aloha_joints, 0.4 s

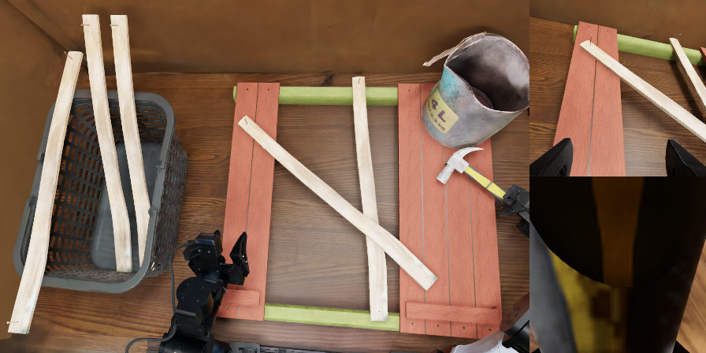R joints -35 116 79 -42 0 -87, 343 -491 39, 17 -13 -98, 75 -63 22, 36. L joints -10 32 31 -23 1 -15, 261 199 234, 89 -17 -41, -7 -97 24, 57. Camera 156 7 1128, 26 13 -96, 4 -99 -13
[-0.171, 0.566, 0.545, -0.409, 0.009, -0.268, 0.56, -0.612, 2.021, 1.378, -0.738, 0.002, -1.510, 0.35]

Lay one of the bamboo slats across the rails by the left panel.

[-0.311, 0.958, 0.945, -0.642, -0.099, -0.606, 0.55, -0.602, 1.898, 1.226, -0.394, -0.042, -1.734, 0.00]
